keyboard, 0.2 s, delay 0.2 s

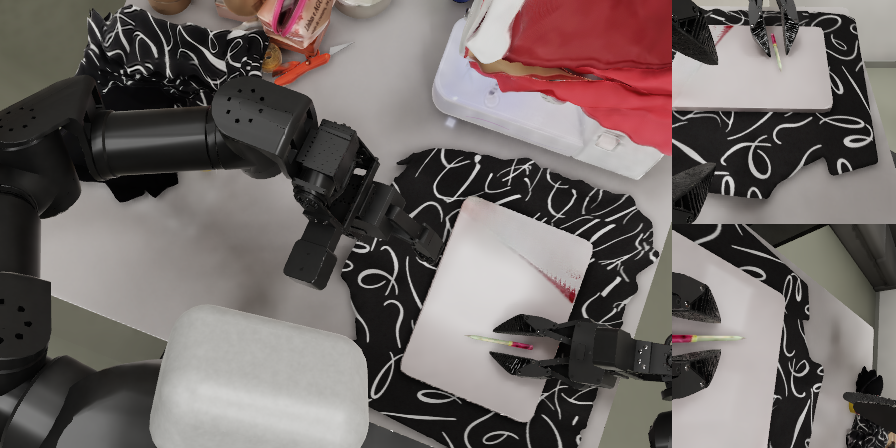R 231 1273 63, -81 57 15, 18 0 98, 27. L 91 1203 179, 40 87 -29, -81 48 34, 92. Camera 1303, 0 98 18, 100 0 0

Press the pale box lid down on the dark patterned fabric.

R> d5 r25 s2 z41
